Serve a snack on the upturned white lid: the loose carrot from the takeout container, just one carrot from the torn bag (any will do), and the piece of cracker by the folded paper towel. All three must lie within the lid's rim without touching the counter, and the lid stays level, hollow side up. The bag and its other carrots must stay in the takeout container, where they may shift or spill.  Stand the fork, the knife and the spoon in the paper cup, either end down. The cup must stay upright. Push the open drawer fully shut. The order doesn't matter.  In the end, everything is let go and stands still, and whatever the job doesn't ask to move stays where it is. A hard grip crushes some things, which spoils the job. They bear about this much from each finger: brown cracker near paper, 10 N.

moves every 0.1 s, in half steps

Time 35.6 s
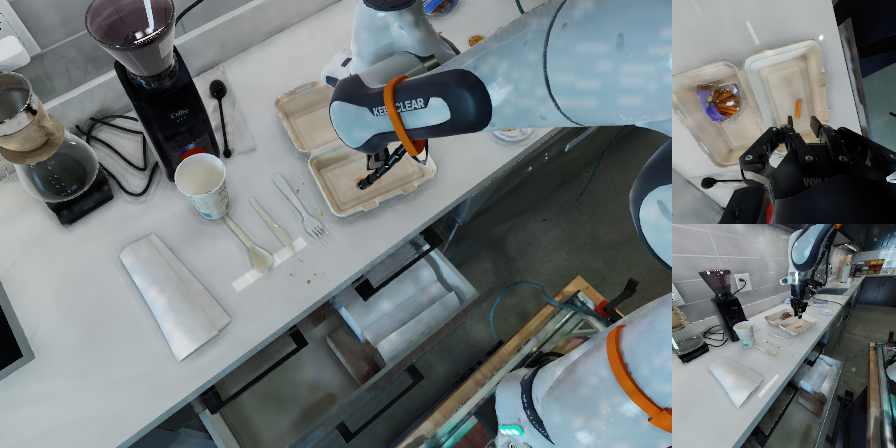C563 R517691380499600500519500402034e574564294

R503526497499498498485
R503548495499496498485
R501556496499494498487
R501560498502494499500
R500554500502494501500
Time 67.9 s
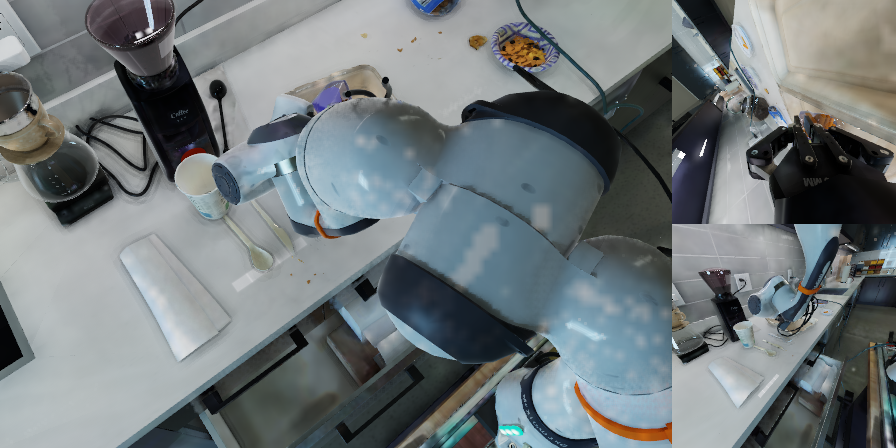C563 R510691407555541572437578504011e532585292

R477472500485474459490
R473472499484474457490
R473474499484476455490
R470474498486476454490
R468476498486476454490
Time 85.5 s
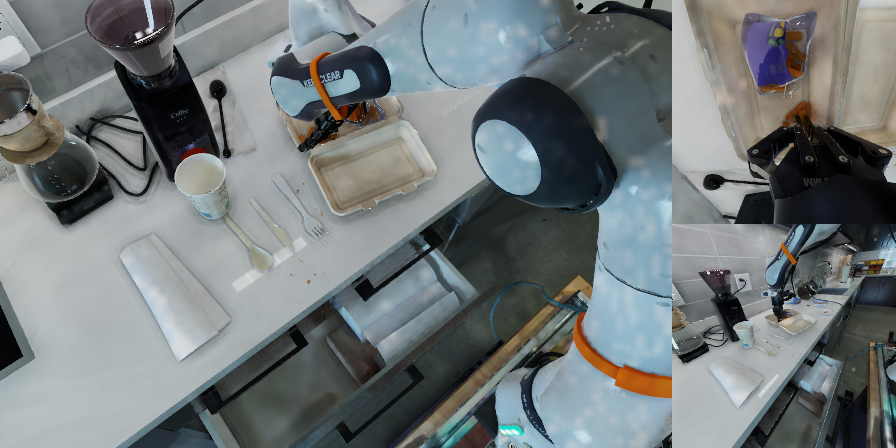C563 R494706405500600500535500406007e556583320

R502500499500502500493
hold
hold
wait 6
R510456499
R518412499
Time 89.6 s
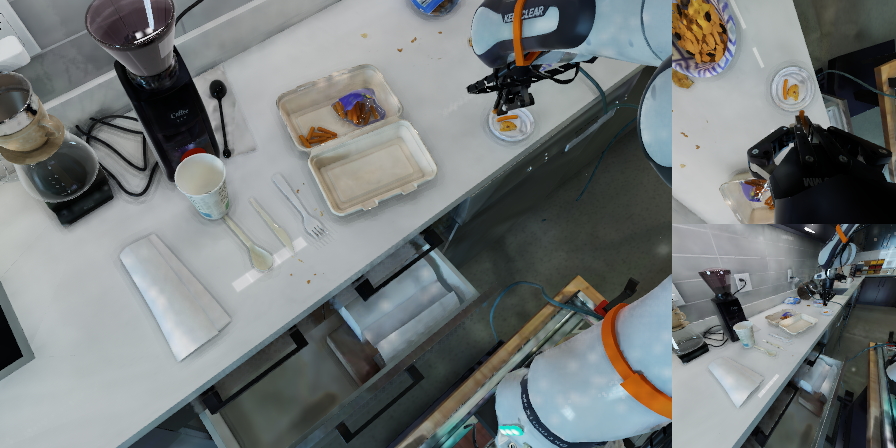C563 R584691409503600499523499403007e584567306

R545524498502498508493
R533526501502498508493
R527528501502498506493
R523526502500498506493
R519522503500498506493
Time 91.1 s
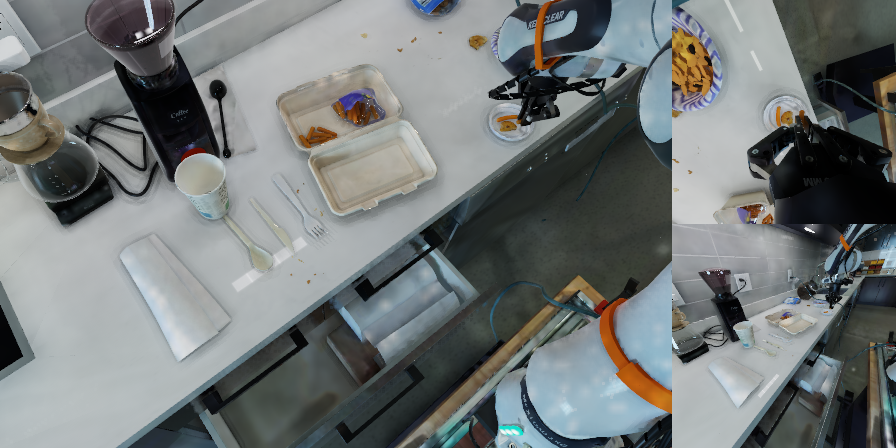C563 R597698409502600499522498402007e587569310

R493502506502496506493
R495502505
R499502504
hold
hold
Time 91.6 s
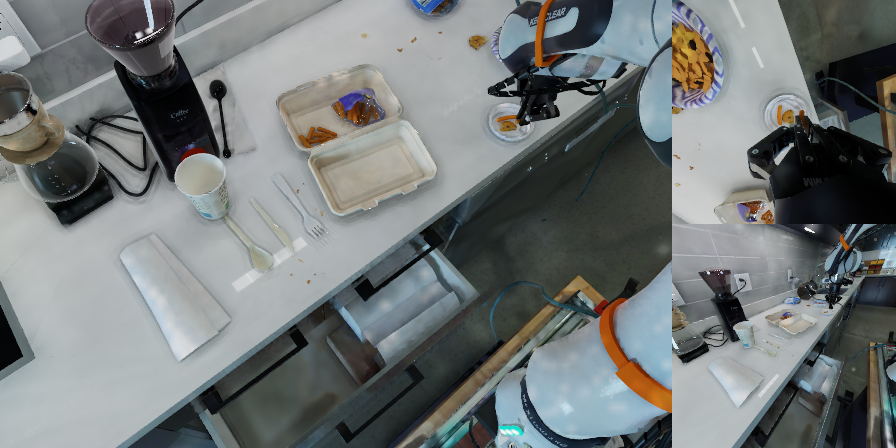C563 R597699409500600499523499403007e587569310

hold
R499510502
R499520502
R498526501
R498528501
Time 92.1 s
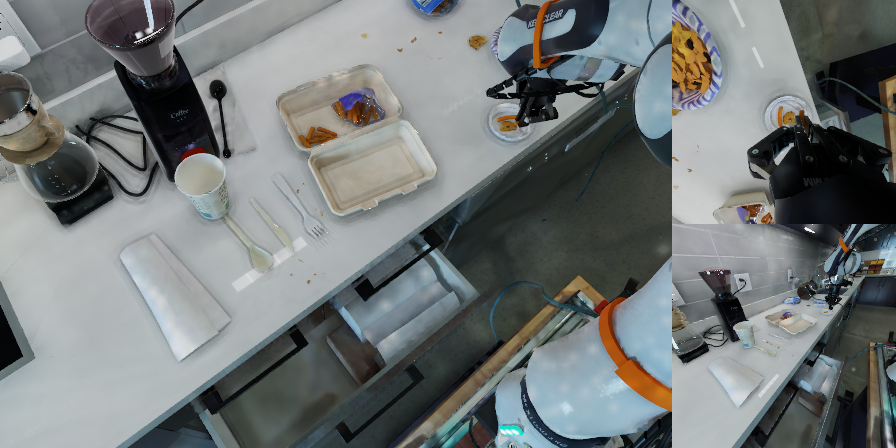C563 R597701410500600500523500403007e586569311

R496524501
R496522499
R496514499
R494512500
R494512500
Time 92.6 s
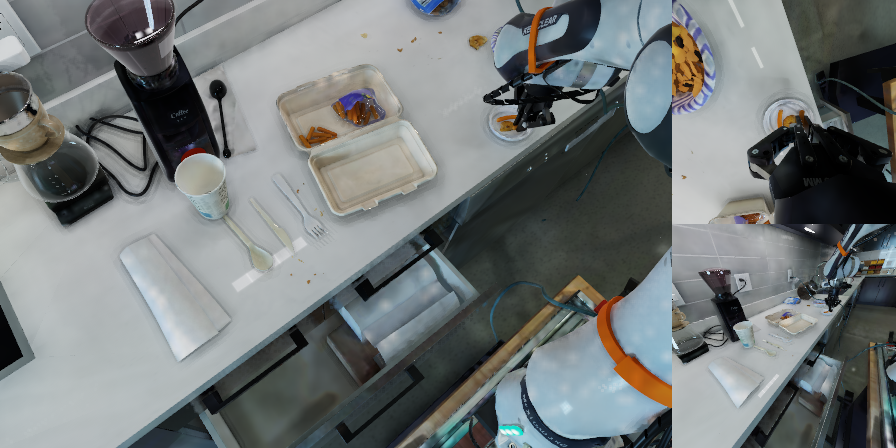C563 R597705410500600499523499403007e586571314

R494508500
R494506500
R494504500
R494500500
R493500498
R493500498
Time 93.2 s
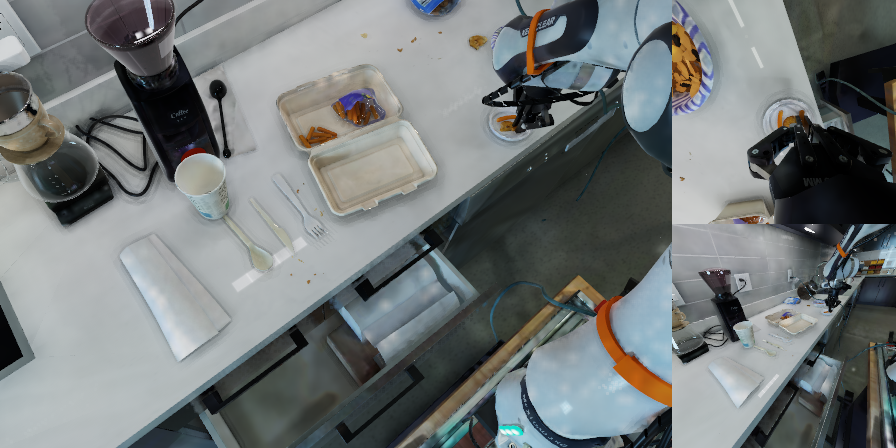C563 R597706410500600499523499403007e586571314

R496500499
R498500499
hold
hold
hold
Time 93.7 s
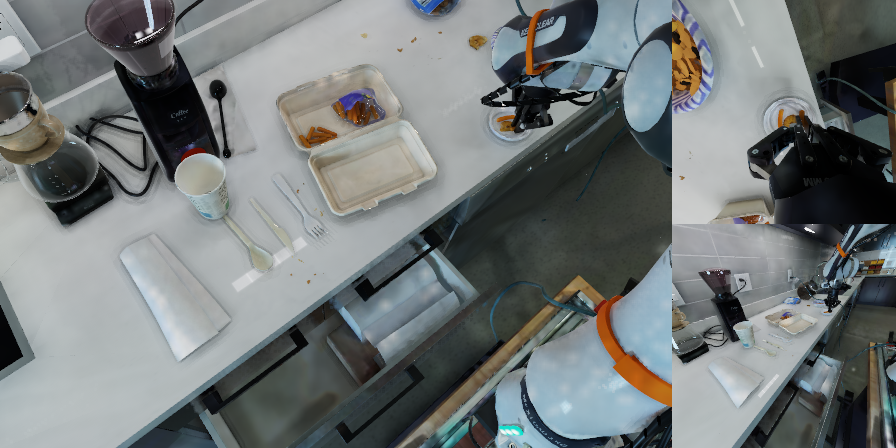C563 R597706410500600499524499403007e586571314

hold
hold
R499500498500502500514
R499498498500502500509
R499498498500502500509
hold
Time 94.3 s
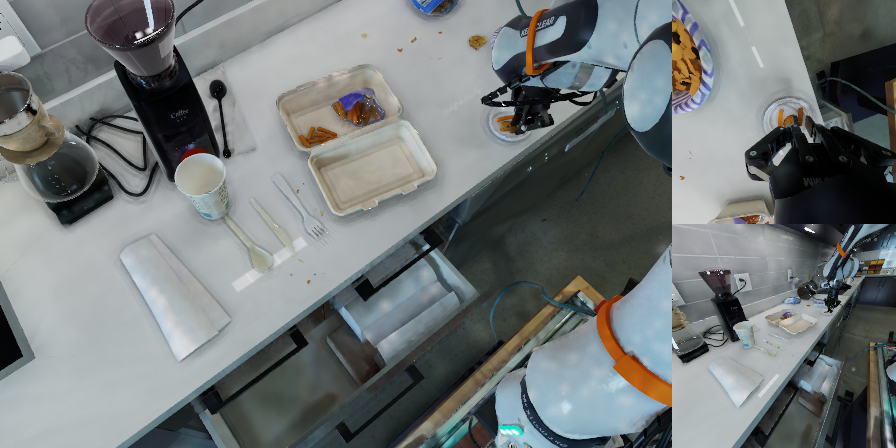C563 R597706410500600499524499403016e586571314

hold
hold
hold
hold
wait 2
R493468496
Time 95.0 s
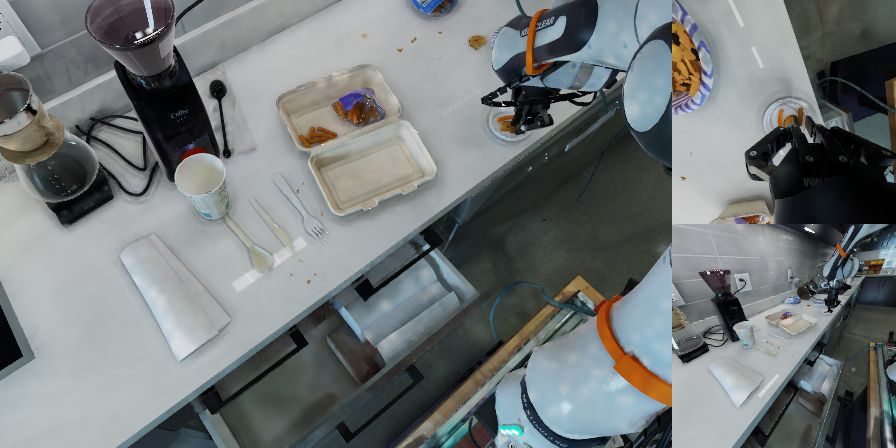C563 R597706410500600499523499403016e586571314

R485436492500502500500
R454408475501510502500
R423392459499516502500
R407412446497518503500
R403440439496518501500
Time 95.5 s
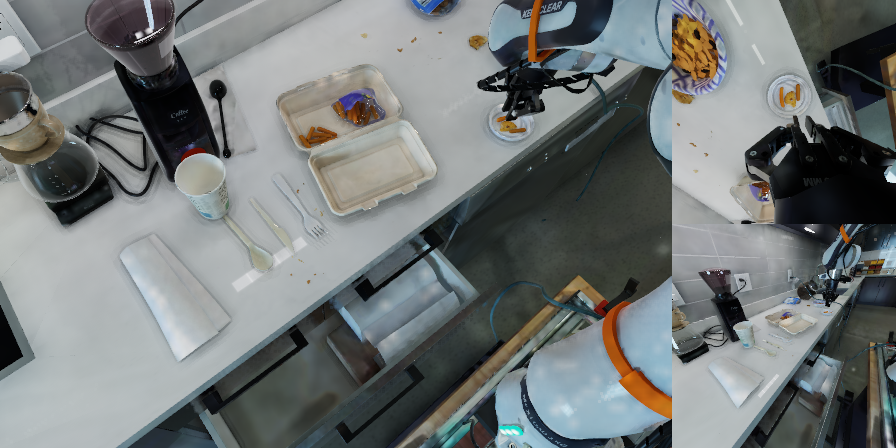C563 R588693409497600501515502401016e586567305

R411468437496518499500
R443488449495512497500
R446496452495512497500
R442498453497514497500
R429498453498518499500
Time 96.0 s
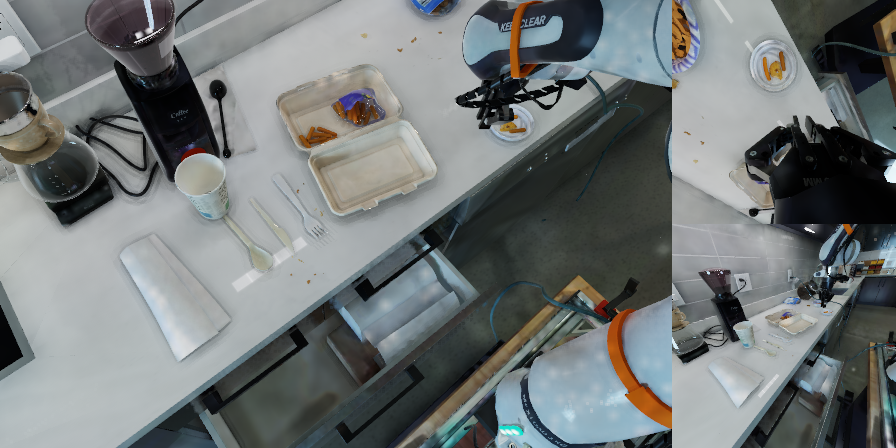C563 R571689400494600500503500400016e585564297

R442496462499512498500
R438496463500514500500
R436496463502516499500
R425496460502518501500
R439496467502514501500
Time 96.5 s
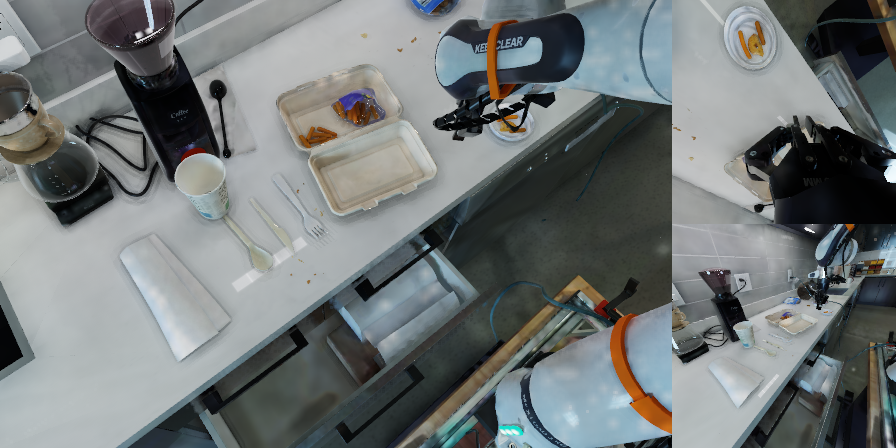C563 R558689393494600500492499400016e583563293

R434496464502514501500
R430496463501516502500
R419496460501518504500
R433496468501514504500
R431496467501516504500
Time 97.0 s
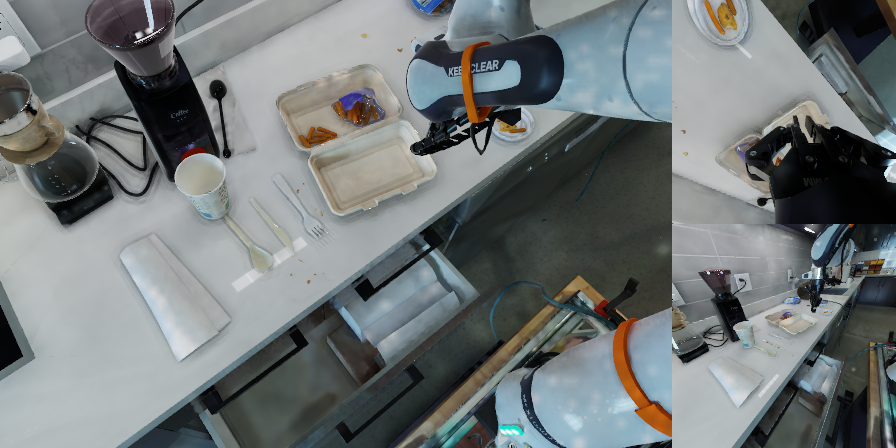C563 R545689387492600501482499402016e582562290

R429496465503518503500
R419496460503520503500
R435498466501514504500
R432498464501514504500
R429496465501516504500
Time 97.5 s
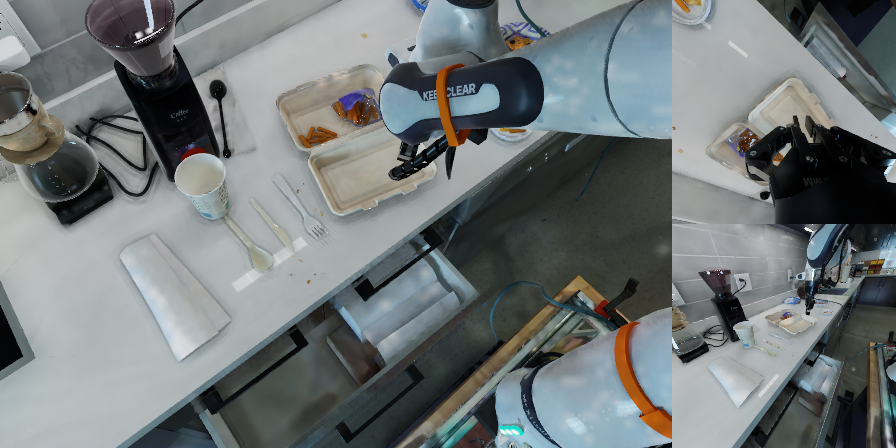C563 R533689381491600502473500404016e581562288

R419496462503520503500
R433496468503514503500
R431498465501514504500
R431498465501516504500
R419498462501520504500
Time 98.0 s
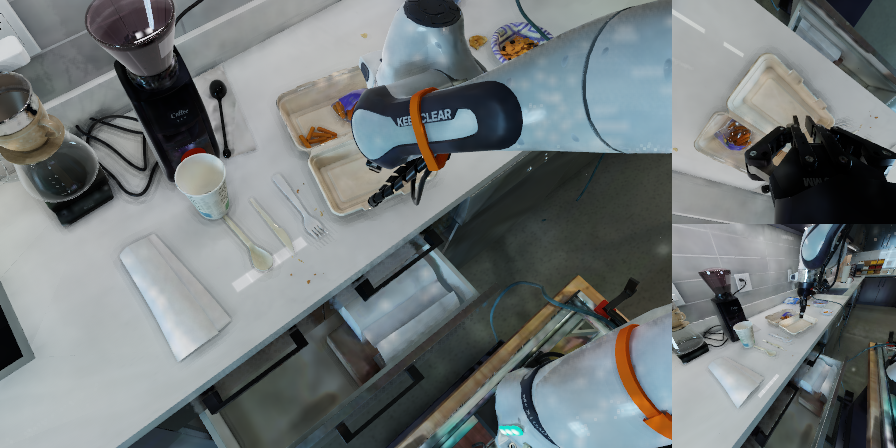C563 R519689375489599504461500408016e579562286

R435498468501514502500
R431500467501514502500
R427500468502516501500
R416502467503518503500
R433502474502514501500
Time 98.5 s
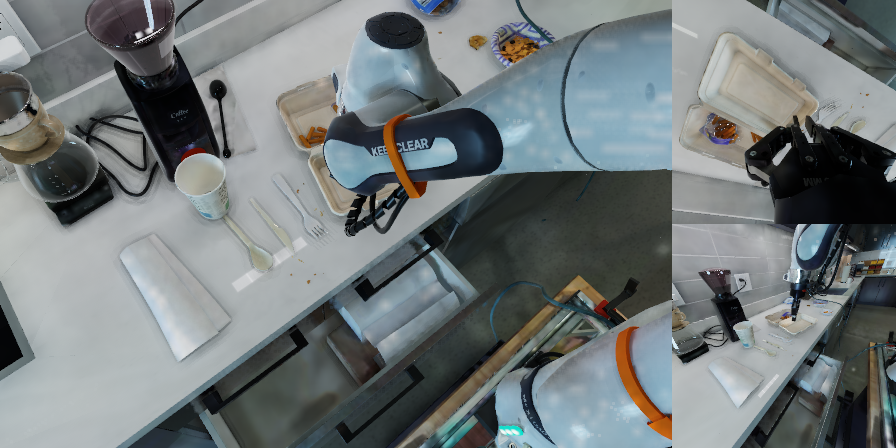C563 R505688367487599506451499413016e577562285

R431506475502514499500
R428506478502516499500
R415508475504516499500
R429508482502512499500
R423508481502512499500
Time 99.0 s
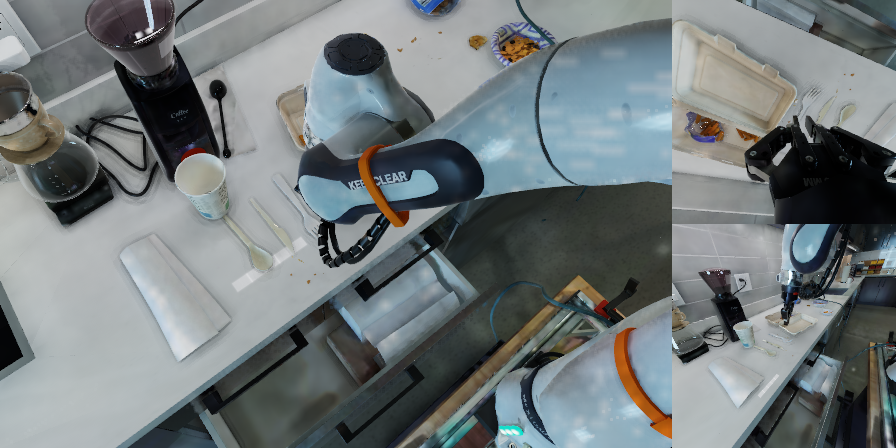C563 R493688361486599509442499419016e574562285

R421508482502514499500
R409508479504516499500
R425510483504512499500
R420512480502512499500
R418514481502514499500
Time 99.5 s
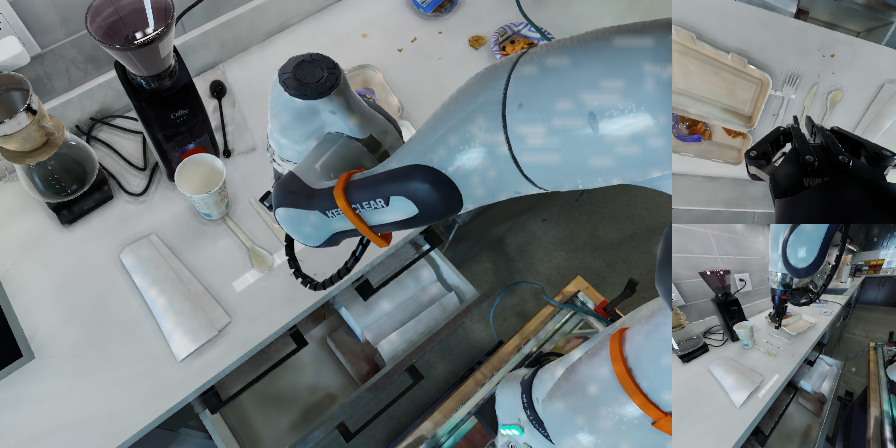C563 R480688355486598511434499425016e570563288

R411516478504516499500
R423516483504512499500
R430518486502512499500
R440518491502510499500
R445516494502508499500
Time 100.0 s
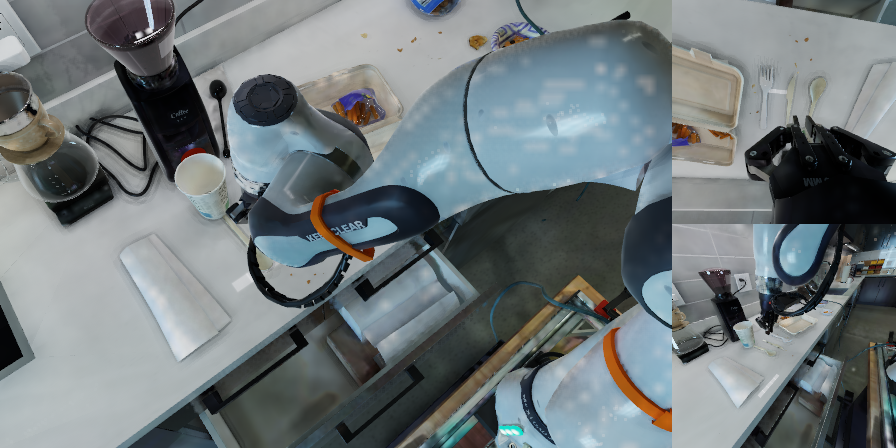C563 R470689350486598513428499431016e566565291

R449516495504506499500
R455514495503506497500
R460512498
R467512501501504498500
R471512501
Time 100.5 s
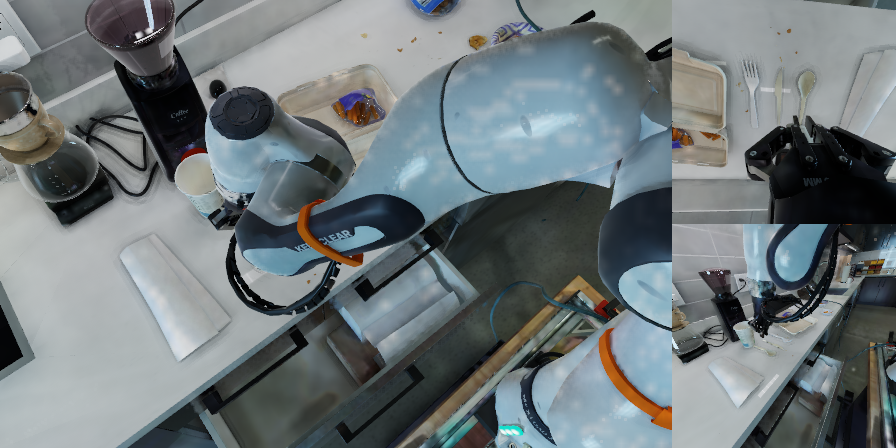C563 R463690348485598514424498435016e562567293

R474512503
R473512501503502497500
R478512502
R483510505
R488510507
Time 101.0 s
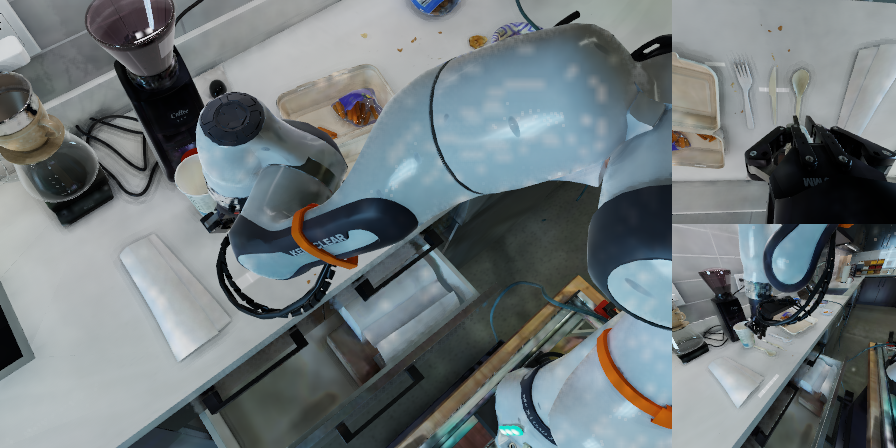C563 R460691347485598515423498437016e561567293

R490508509503498495500
R490508509503498495500
R492508508503498495500
R494508508
R498506507
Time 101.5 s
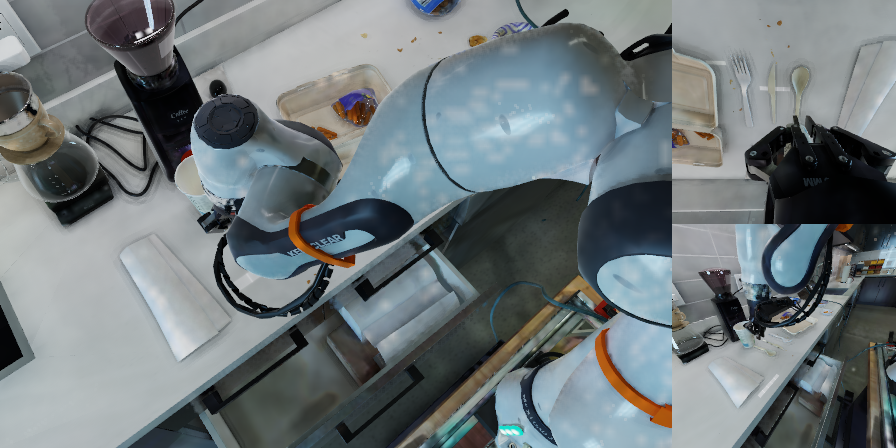C563 R459692347486598516423499436016e560568294

R501504504
hold
hold
R502496499
R502496499
